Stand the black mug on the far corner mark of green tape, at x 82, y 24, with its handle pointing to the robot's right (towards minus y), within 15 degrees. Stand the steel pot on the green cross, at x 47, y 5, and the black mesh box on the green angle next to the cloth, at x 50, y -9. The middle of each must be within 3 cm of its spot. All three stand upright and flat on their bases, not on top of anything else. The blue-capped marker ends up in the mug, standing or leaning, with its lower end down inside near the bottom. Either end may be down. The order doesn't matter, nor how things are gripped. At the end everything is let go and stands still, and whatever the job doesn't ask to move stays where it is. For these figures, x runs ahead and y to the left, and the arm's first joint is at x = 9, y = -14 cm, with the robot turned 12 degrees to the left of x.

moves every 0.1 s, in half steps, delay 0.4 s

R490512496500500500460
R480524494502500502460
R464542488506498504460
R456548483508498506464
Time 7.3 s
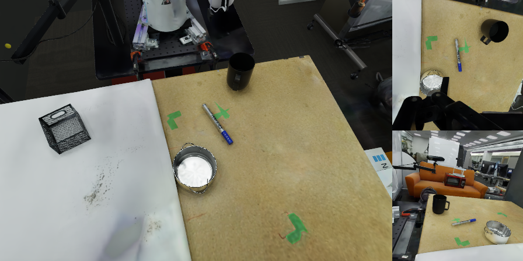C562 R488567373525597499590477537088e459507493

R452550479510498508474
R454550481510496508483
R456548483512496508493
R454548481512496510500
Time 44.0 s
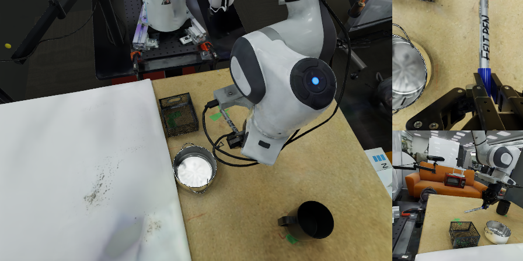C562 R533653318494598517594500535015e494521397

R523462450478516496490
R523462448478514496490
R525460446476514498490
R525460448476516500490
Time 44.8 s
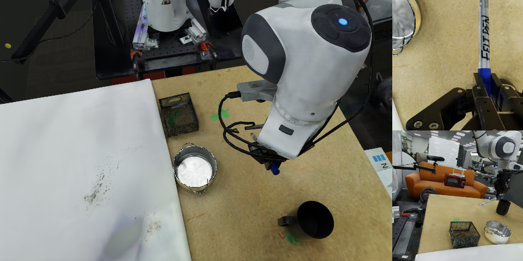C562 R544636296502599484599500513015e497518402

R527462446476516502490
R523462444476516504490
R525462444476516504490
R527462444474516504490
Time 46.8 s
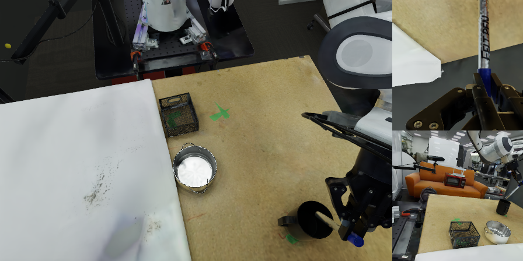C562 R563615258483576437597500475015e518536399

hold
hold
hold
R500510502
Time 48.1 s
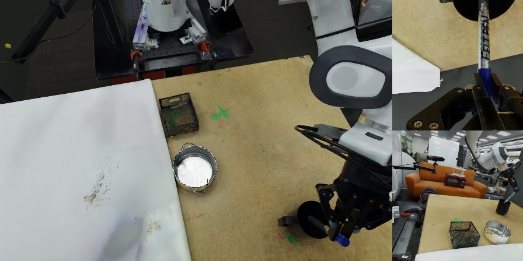C562 R564628259483574436597500474015e522541398

R502520502
R502518502
R502512502
R502512502
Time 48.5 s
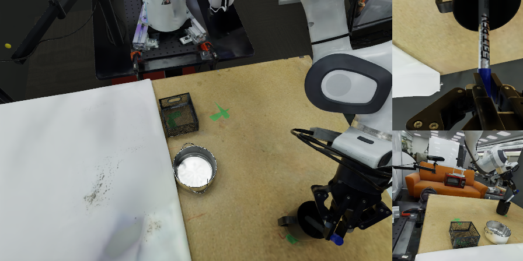C562 R564632260482574436597500474015e523543398

R502516502
R500512500
R500504498
hold
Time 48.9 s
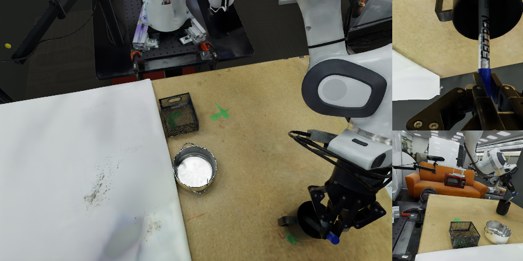C562 R564635261483574436597500474015e524544397

hold
hold
hold
R500500500500500500524
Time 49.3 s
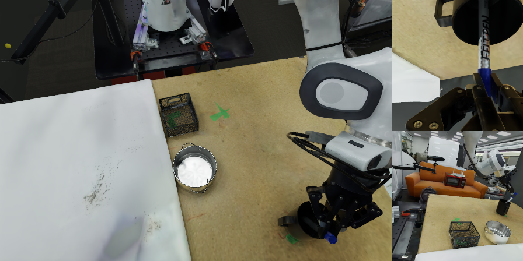C562 R564637261483574435597500474015e524545397

R500500500500500500524
R500500500500500500524
R500500500500500500516
R504488510500500500507
R506476522
R505460542502500500500
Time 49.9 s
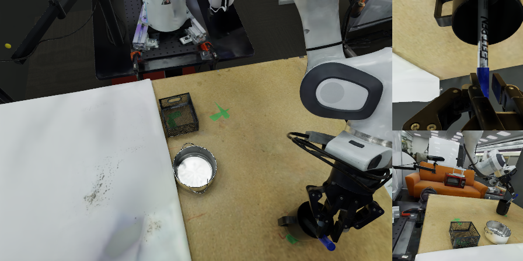C562 R564637261483574435597500474032e524545398

R501454554504498500500
R485468560512494498500
R467486564518490496500
R453508557522488494500
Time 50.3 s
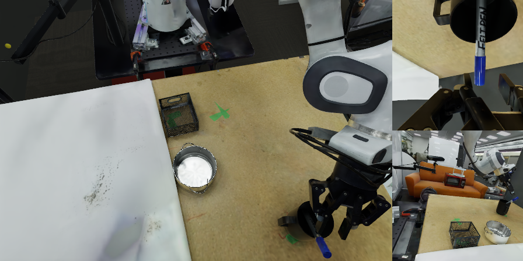C562 R566632264483574435597500475040e523540400

R451516551522488494500
R451526547522488494500
R453528545522488494500
R449530543522488496500
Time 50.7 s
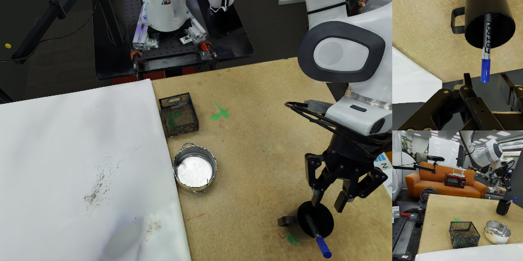C562 R560628276488581442598501480040e518528405

R451530541522488496500
R451530539522488496500
R451530539522486496500
R451530539522486496500
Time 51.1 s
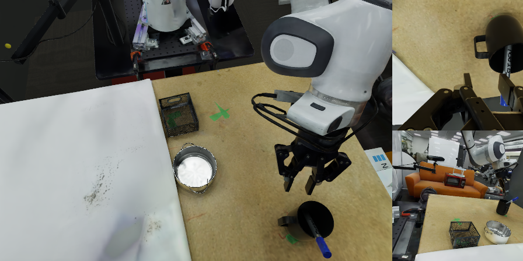C562 R549634285493589454599501488040e508521405

R453530539522488496500
R451530539522488498500
R451528539522488498500
R451530539522488498500
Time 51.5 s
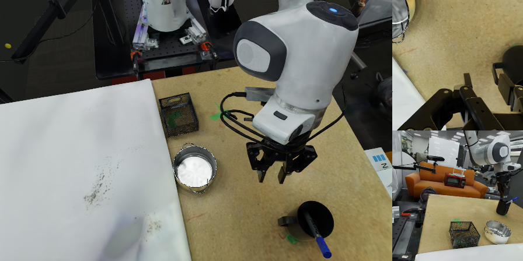C562 R538641293498595468600501497040e499518403

R451528539522488500500
R476516524512492500500
R482514520510494498500
R480518524512492498500
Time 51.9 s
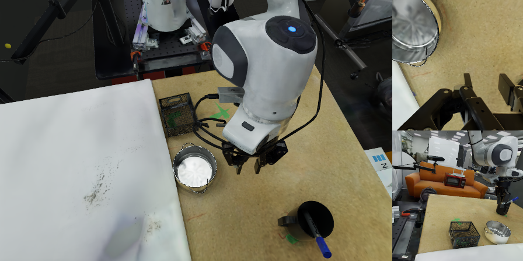C562 R527647300500599483600501505040e493517401

R466520524514492500500
R482510510508496500500
R496508512506496498500
R494508512
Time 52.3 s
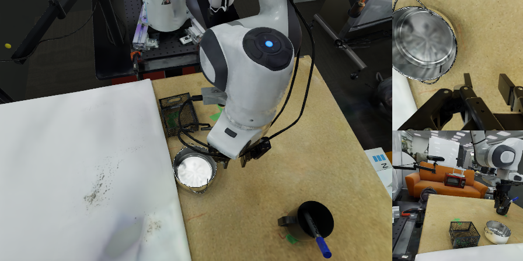C562 R521651306500600493599501511040e490517400

R484510512504498498500
R488508510
R496506510502498500500
R494506510502498500500
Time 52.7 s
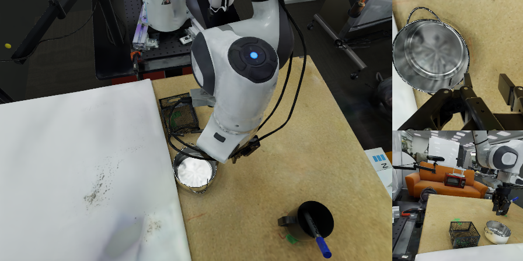C562 R517653308500600497599500513040e488517399

R490506508504498500500
R488504508
R496502504
R502502502
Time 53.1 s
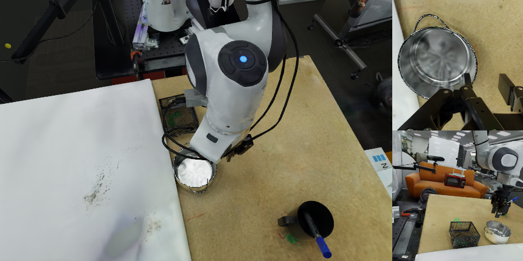C562 R514655310500600499599501514040e487517399

R504500502
hold
hold
hold
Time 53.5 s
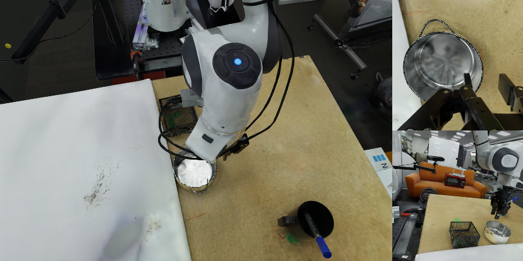C562 R513656311499600500599501514040e487518399

R504520500
R502536498
R502540496
R502530496
R500518496
R500520498
R500520498
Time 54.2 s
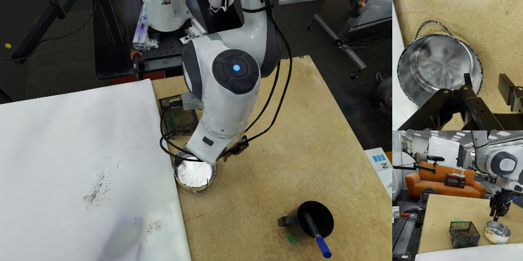C562 R513662311500600500599500514040e487520397

R500516498
R500514496
R498516496
R498516496
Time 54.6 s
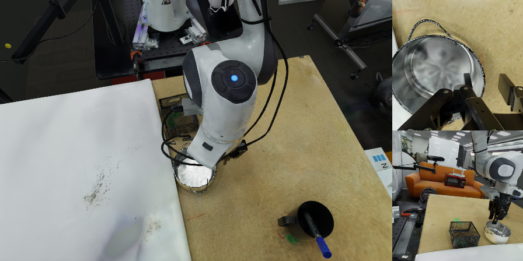C562 R513666311500600500599500514040e488522394

R500508498
hold
hold
hold
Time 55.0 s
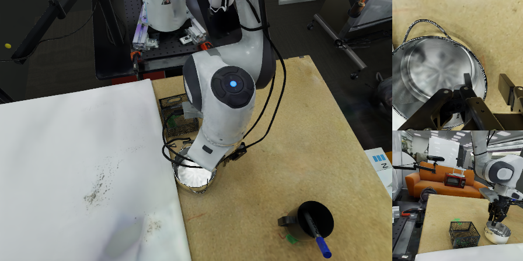C562 R513668311500600500599500514040e488524393

hold
hold
hold
hold
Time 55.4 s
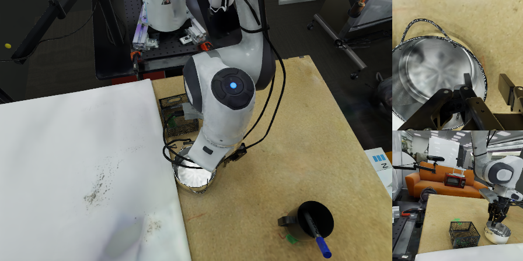C562 R513669310500600500599500515040e488524393

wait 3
R500500500500498500460
R500500500500498500460
R500500500500500500463
R500500500500500500473
R500500500500500500482
R500500502500500500492
R500496502500500500495
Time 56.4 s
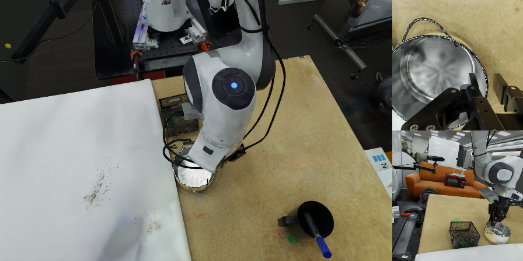C562 R513669310500600500599500515017e489524393

R500488502500500500495
R502464506500504500495
R504442510500510498496
R510432520500518498496
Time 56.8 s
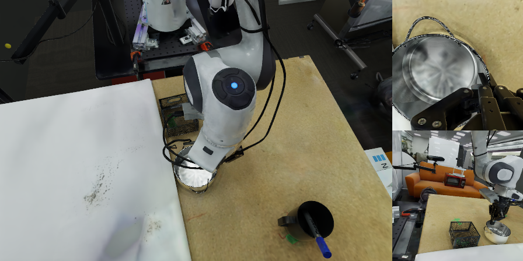C562 R513668310499600500599501515004e488523393

R512438528500522500496
R508470520500512502496
R502490508
R494502498
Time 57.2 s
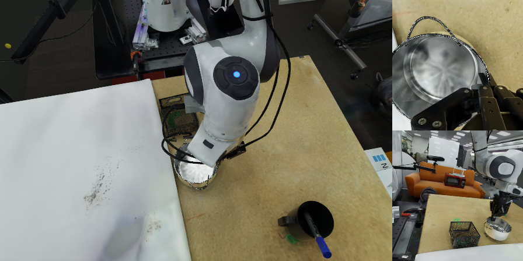C562 R514659312500600500600500508004e488520397

R498500496
R502496496
hold
hold
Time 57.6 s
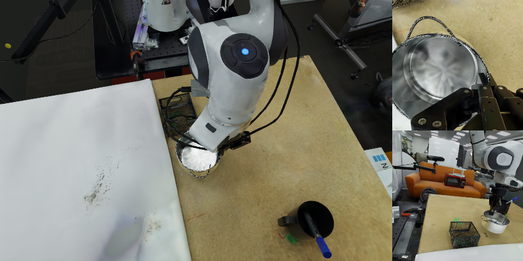C562 R515655315499600500600501502004e489516401

hold
hold
R506490512500504498496
R512480524500506498496
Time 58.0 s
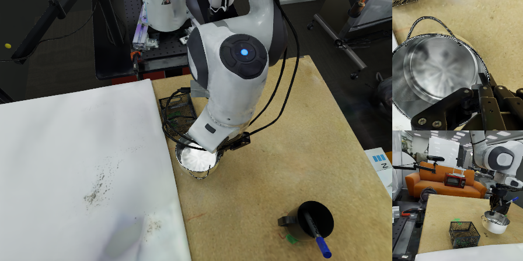C562 R515655314499600500600501502004e488515402

R519468542500514500496
R523462552500522500496
R525464556500526500496
R523468556500526500496
R523474556500526500496
R527478558500526500496
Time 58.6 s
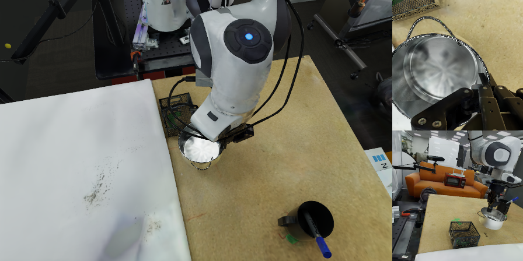C562 R519650321500600500600500492004e488511408

R527486560500526500496
R525494560500526500496
R525516554500526500496
R523530550498526500496
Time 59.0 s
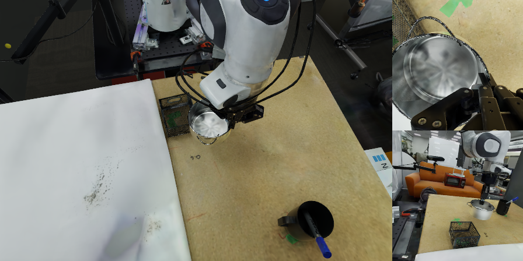C562 R524644332500600500596500473004e489506417

R519550538498526500496
R514558528498526500496
R506562514500524500496
R504554506500520500496
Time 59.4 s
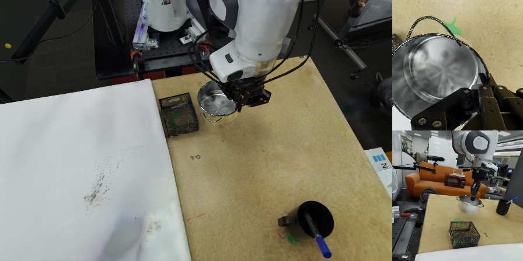C562 R530646344500600501589500455004e490504421

R504538504500514500496
R504530500498508500496
R502526500498506500496
R500526498
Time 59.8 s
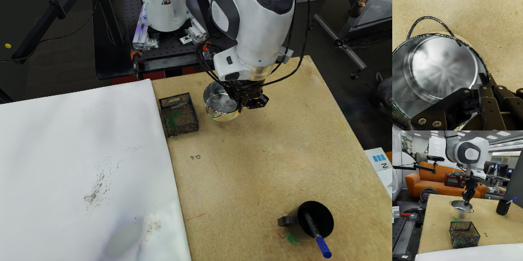C562 R531658349500600501580500440004e494507417

R500520500500504500496
R502516498
R502514498
R502516498500502500496
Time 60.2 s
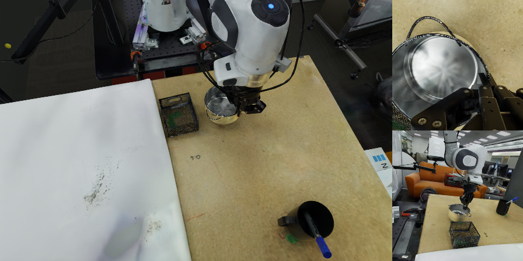C562 R532663349500600500578500437004e496509413

R500514500
R500512500
R500506498
hold
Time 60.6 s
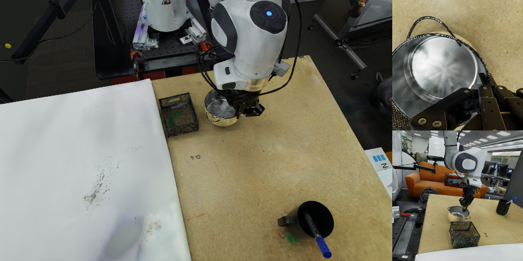C562 R532666349500600501577500436004e498511411

hold
hold
hold
R500502500500500500536
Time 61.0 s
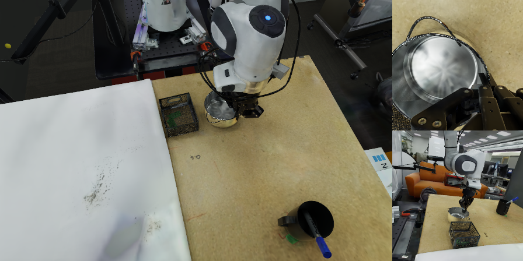C562 R532668349500600501577500436004e498512410

R502502500500500500536
R500500500500500500534
R500500500500500500525
R498488500500500500516
R500476500500500500507
R500452502
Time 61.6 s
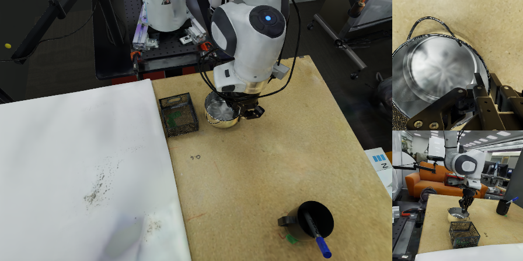C562 R532668349500600501576500436024e498512411

R498438504
R498432506
R498436506
R498438504
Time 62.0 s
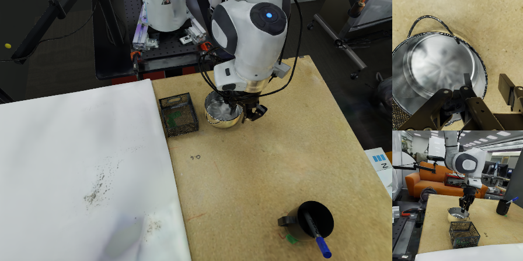C562 R532664348500600500576500436040e497510413

R496438504
R496462504
R496488504
R498506502
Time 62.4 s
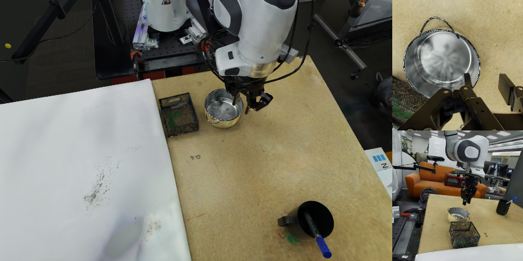C562 R532650348500600500577500436040e492504421

R498504498
hold
hold
hold
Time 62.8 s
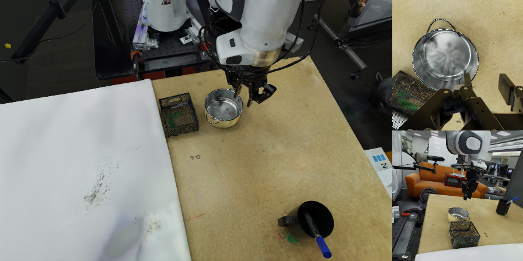C562 R532645349500600501576500436040e490502425

hold
hold
hold
hold
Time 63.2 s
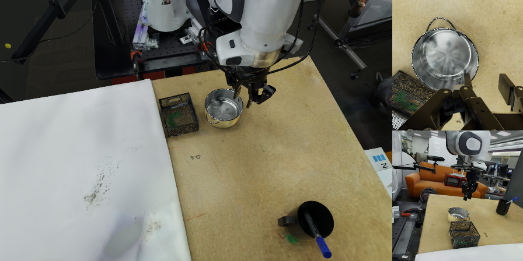C562 R532645349500600500576500436040e490502425

hold
hold
hold
hold
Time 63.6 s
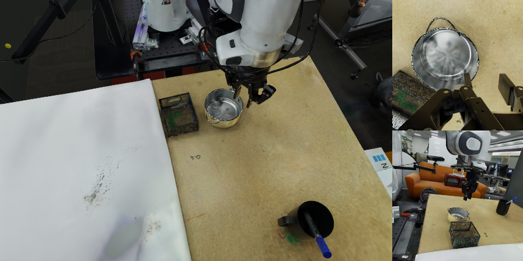C562 R532645349500600500576500435040e490502425

hold
hold
hold
hold
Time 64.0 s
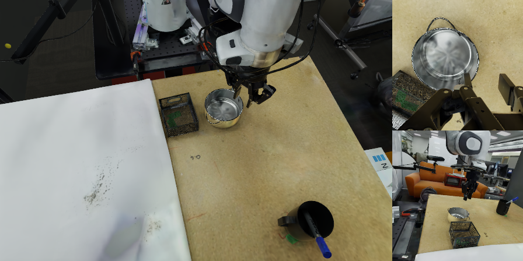C562 R532645349500600500576500435040e490502425

done
